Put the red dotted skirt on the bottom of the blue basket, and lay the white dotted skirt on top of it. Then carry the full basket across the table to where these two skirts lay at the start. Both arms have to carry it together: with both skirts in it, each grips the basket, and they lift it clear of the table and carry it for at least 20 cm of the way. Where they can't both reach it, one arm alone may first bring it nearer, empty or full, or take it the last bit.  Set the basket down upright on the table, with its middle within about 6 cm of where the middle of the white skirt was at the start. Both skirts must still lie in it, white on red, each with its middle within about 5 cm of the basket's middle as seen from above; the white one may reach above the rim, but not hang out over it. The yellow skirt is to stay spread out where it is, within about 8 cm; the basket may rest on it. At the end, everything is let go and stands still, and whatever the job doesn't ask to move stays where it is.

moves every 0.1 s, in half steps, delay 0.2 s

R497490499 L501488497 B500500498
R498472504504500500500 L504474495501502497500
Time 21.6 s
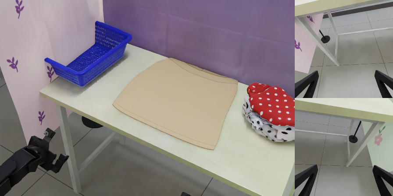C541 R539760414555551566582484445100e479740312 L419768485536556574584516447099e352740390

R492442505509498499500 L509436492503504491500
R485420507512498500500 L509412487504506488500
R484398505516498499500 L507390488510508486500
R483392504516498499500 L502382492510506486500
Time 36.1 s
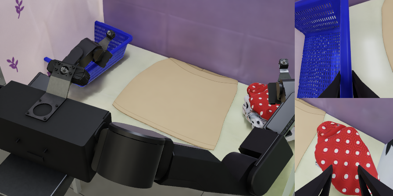C541 R612713500512575565599489494045e571697402 L458731575522574563579524444017e397716487

L582468473505500496490
L592476467505502496490
L582474473505498496490
L577474476505498496490
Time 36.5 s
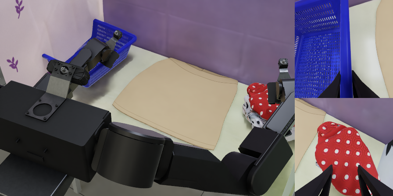C541 R612713500512575566599489494045e571697403 L465729571517575564580527447017e404717487

L582478473503498497490
L582484473501496497490
L578486473
L580486472501500497490
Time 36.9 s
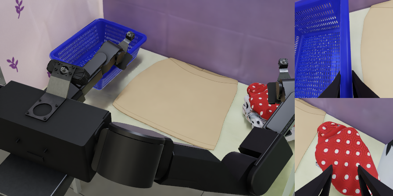C541 R612713500512575566599489494045e571697403 L478727566515573566583528451017e414717485

L576486474502496499490
L576486474501498497490
L581486472501498497490
L580486472502496499490e556470504
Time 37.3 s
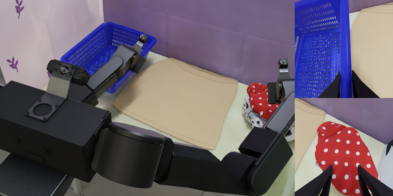C541 R612713500512575566599489494045e571697403 L488727562512573567584528454017e423716484

L578488473e551466508
L572496476502500499490
L564510477500496496490
L546522480496500495490
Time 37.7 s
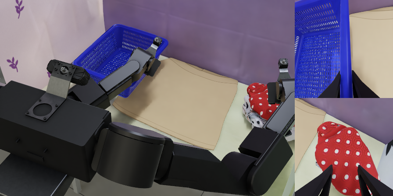C541 R612713500512575566599489494045e571697403 L502727556511573568586527457017e434712483

L524522490496502495490e505490507
L507512501498500496538e493492514
L500502504503502503538
L495504504501500502532
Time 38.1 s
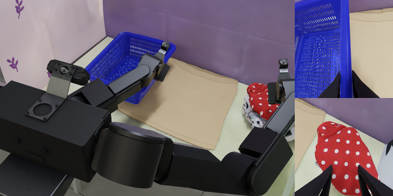C541 R612713500512575565599489494045e571697403 L511730553514574566588522458019e439711482

L495502504501500502512
L495500504
L495502504
L495500504
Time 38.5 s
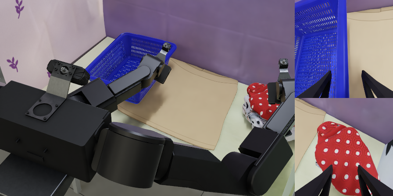C541 R612713500512575565599489494045e571697403 L511731552514574566587523457053e439710483

hold
L500486496
L502472490
L504436479
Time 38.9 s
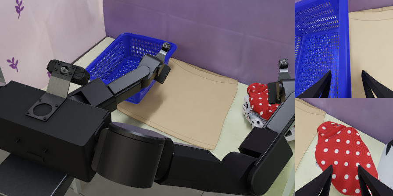C541 R612713500512575565599489494045e571697403 L510731553513574566587523457053e439710483

L504404470
L482412495503502486500e465486530
L457438521500502480500e441492536
L432466538501498487500
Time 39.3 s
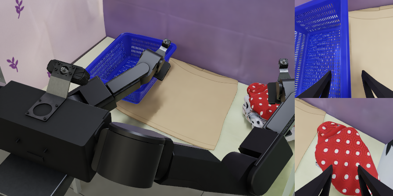C541 R612713500512575565599489494045e571697403 L510723548513576564587522456053e437710484

L436480532495498485500
L445486524492502482500
L438494527493500483500
L427498534494496485500
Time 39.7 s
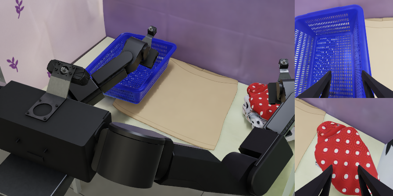C541 R612713500512575565599489494045e571697402 L499716554520575562589512456053e427709490

L433496531493498483500e438506512
L437494530493500483500e441502510
L430492535494498487500
L433494531493500483500
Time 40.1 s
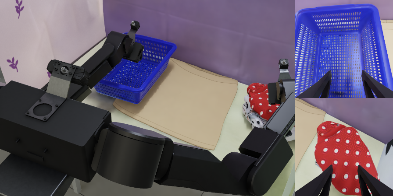C541 R612713500512575565599489494045e571697402 L487716561528577557590500456053e416710491

L437498530494500485500
L429500533494498485500
L433498531491498484500
L431502532492496486500
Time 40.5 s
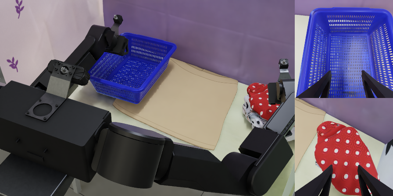C541 R612713500512575565599489494045e571697402 L474714567536577553589489455053e405710493

L430506535492496486500e446490506
L433510531490498487500e448488505
L431508532493496494500
L456504523492498492500
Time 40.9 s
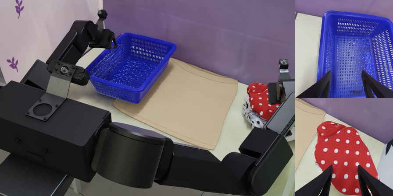C541 R612713500512575565599489494045e571697402 L463713573545575549587477456053e397709494

L474512516495500493500
L480518513497498493500
L481520511498498494500
L483522507e482498499
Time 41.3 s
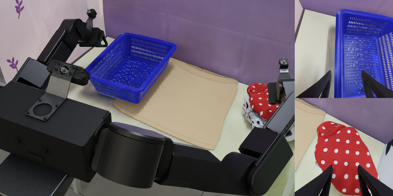C541 R612713500512575565599489494045e571697403 L455715577547575547586473457053e391708494

L484524503495500498500e482498499
L483528501
L490524502497500497500
L491524499
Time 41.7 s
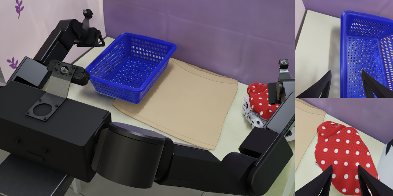C541 R612713500512575565599489494045e571697403 L452716580549573547586470458053e388707494

L489526500
L489520500
L493512499
L497510497
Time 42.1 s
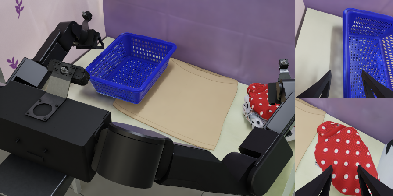C541 R612713500512575565599489494045e571697403 L451719580550573546585469457053e388707494

L497510497
L497508497
L497508497
L497508497
L499506498
hold
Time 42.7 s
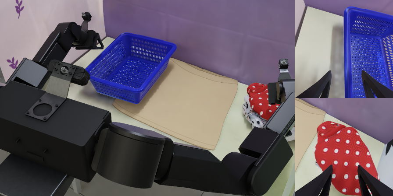C541 R612713500512575565599489494045e571697403 L450720580550574546585469458053e387707493

hold
hold
R501508502498502501500 L504504498
R502516504494502502500 L505508496
R503540507487502501500 L514520492
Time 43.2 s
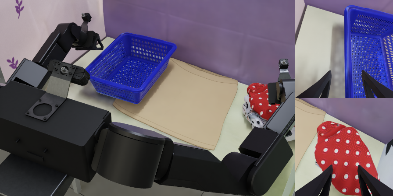C541 R612713500513575565599489494045e571697403 L450720580550574546585469458053e387708493

R506554513481504502500 L522528490
R498560516483504505500 L527534493
R492558521487502506500 L527538497
R491552515493500505500 L535544496
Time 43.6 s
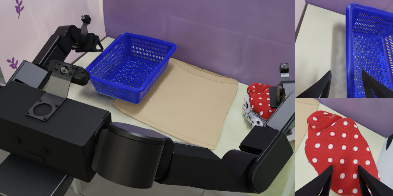C541 R615720499515580558599487492045e571696404 L450723580550573547586468459053e387709492

R490542513 L537548495
R491532508497498503460 L528534494496504502460
R487526506497498503460 L518518492496502502460
R488524503495500504468 L515504494498502501460
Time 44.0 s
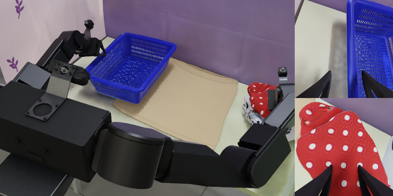C541 R616725502515581556599488491039e571695407 L453729581550573547585468459046e389709492

R486526502495500504487 L517502495500502500480
R485524505496498502491 L517502495500502500483
R485522505496498502491 L517502495500502500483
R486522504497498503491 L515502495500502500483
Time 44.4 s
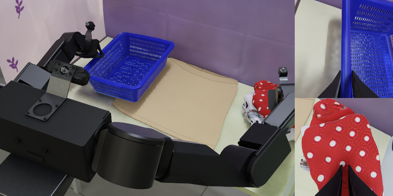C541 R616726502515581556599488491009e571695408 L453730581550573546585468459017e390710492

R488512503 L514498496
R490502502501498502491 L512494497
R494476502505498502491 L506486498
R498452505511498500491 L504480498499500498490
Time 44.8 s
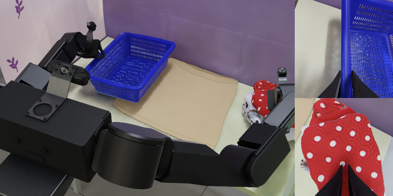C541 R615726502515582556599488491009e571695408 L454730580550573546585468458017e390710492

R503426507519498498491 L504472498
R506402508526500500491 L503464501
R513412505521500498491 L503464503
R512408502523502497491 L503458507505502496490
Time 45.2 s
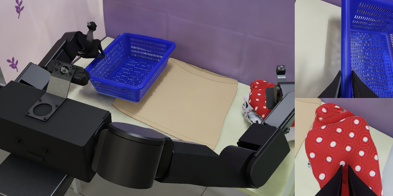C541 R613722503511580559599491493009e571696407 L454730579550575544585467460017e391710492

R508396503530502500491 L503450507504502494490
R508396503530502498491 L502450510507500495490
R508404499527502497491 L503454512508500494490
R506406498530502500491 L500462511507500495490
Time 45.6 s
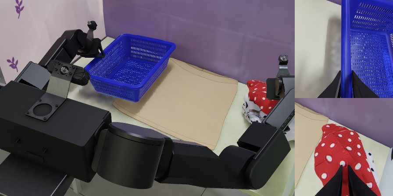C541 R611713505509573568600495493009e570696407 L455729578549576542585467460017e391709493

R506404498530502498491 L498466510507498495490
R509422496521502498491 L498468510507498495490
R507430497519502498491 L500468509507500497490
R508430499519502498491 L500470509506500498490
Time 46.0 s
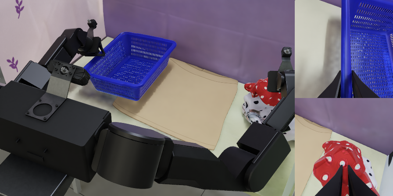C541 R609701506507563577600498493009e570698406 L455727579550576542585467459017e391709493

R506428498521502498491 L497474508
R504434498519502498491 L496482506
R504438498516502497491 L497494503
R504444498516502497491
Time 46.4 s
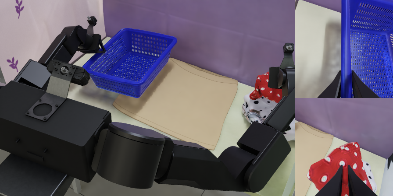C541 R609696506506558581600500492009e570698406 L456724579551574544585467458017e391708494

R504444498516502497491
R504444498516500497491
R502446499514500498491
R506450498513502499491
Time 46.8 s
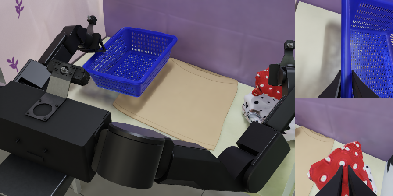C541 R608693507506555584600500492009e569699406 L456723579551574544585467458017e391708494

R506454498512502497491
R508456494510502498491 L500504500
R508456494509502496491
R508456494511502495491
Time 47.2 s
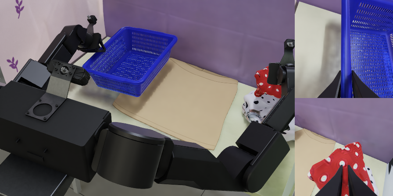C541 R608692507506553585600501493009e569699406 L456723580551574544584467458017e391708494

R508458494509502496491
R508468494507502497491
R507478497
R507482497
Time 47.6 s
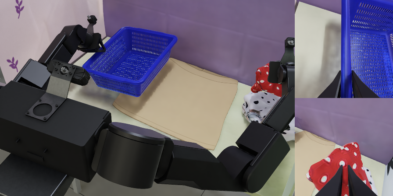C541 R608689507506551586600501492009e569699406 L456723580551574544584467458017e391708494

R506486498
R506492498
R504496498
R503498497
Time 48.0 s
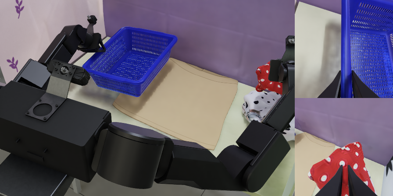C541 R608687507507550587600501492009e569699406 L456723580551574544584467458017e391708494

R503498497
R503500497
R503502497
R505502496
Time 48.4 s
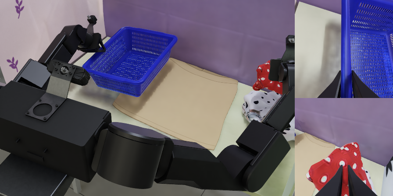C541 R608687507507549587600501492009e569699406 L456723580551574544584467458017e391708494

R504502498
hold
hold
hold
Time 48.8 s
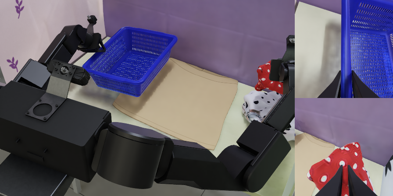C541 R608687507507549587600500492009e569698406 L456723580551574544584467458017e391708494

hold
hold
hold
hold
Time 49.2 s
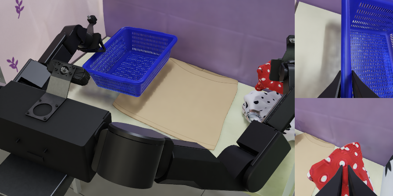C541 R608687507507549587600500492009e569698406 L456723580551574544584467458017e391708494

L509502492500498500490
L518502486500496500490
L540502467502492499490
L567500449502492499490
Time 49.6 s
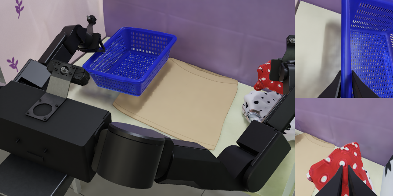C541 R608687507507549587600500492009e569698406 L455723580550574545585466461017e392708493

L571504448501500497490
L566500452501498497490
L556500454502490499490
L563498449503492497490
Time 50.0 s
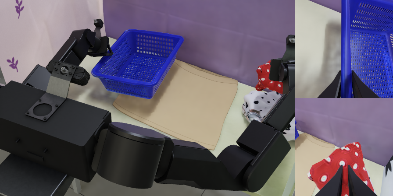C541 R608687507507549587600500492009e569698406 L464723574546574548588467467017e398712491

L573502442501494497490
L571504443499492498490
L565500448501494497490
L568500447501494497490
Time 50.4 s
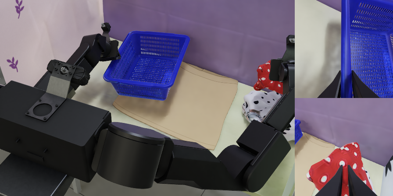C541 R608687507507549587600500492009e569698406 L471723568542574553591467474017e405716488

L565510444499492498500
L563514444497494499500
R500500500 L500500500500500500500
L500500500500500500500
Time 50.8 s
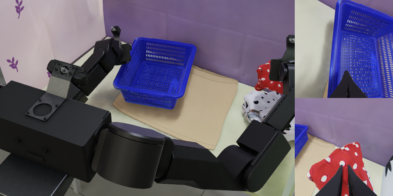C541 R608687507507549587600500492009e569698406 L484721559538573557592466482000e415718485

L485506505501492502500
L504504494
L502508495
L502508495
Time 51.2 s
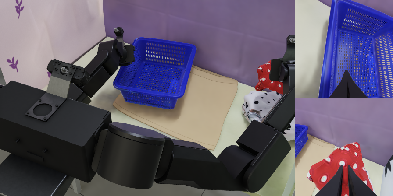C541 R608686507507549587600500492009e569698406 L485721558537572558592466483000e417718484

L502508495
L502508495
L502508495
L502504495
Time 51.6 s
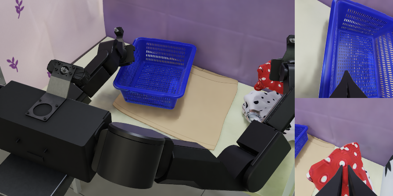C541 R609686507507549587600500492009e569698406 L486721558537572558592466483000e417718484

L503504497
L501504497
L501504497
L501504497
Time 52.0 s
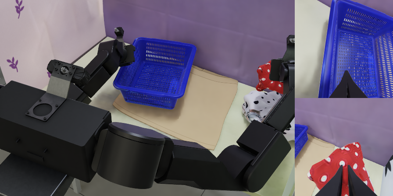C541 R609686507507549587600500492009e569698406 L486721558537572558592466483000e418718484

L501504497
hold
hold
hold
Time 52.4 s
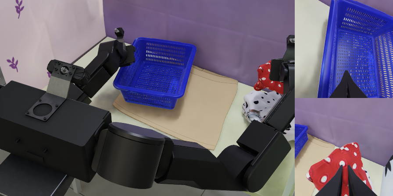C541 R609686507507549587600500492009e569698406 L486722558538572558592466483000e418718484

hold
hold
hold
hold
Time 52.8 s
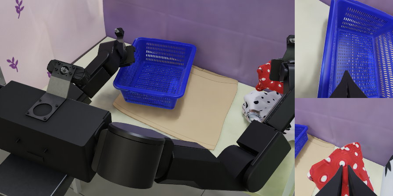C541 R609686507507549587600500492009e569698406 L486722558537573558592466483000e418718484

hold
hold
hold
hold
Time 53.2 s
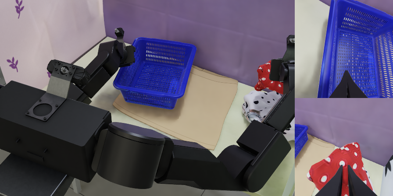C541 R609686507507549587600500492009e569698406 L486722558537573558592466483000e418718484

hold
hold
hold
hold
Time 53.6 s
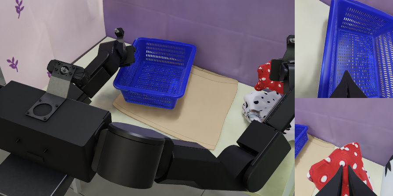C541 R609686507507549587600500492009e569698406 L486722558537573558592466483000e418718484

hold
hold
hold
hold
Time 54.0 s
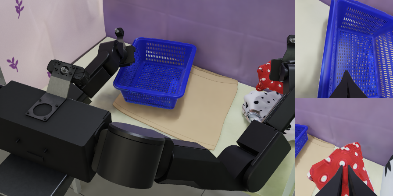C541 R609686507507549587600500492009e569698406 L486722558537573558592466483000e418718484

hold
hold
hold
hold
